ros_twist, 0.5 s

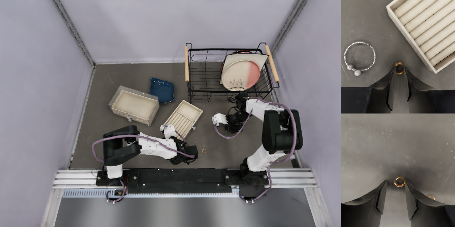R 248 -271 17, -7 36 -93, 99 14 -1, 37. L 155 53 19, 68 22 -70, 31 -95 0, 19. Camera -160 18 946, 48 3 -88, 0 -100 -3

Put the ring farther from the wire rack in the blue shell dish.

right_twist: {linear: {x: 0.003, y: 0.002, z: -0.005}, angular: {x: 0.00, y: 0.00, z: 0.00}}
right_gripper: {position: 0.037}
left_twist: {linear: {x: 0.001, y: -0.002, z: 0.036}, angular: {x: 0.00, y: 0.00, z: 0.00}}
left_gripper: {position: 0.000}
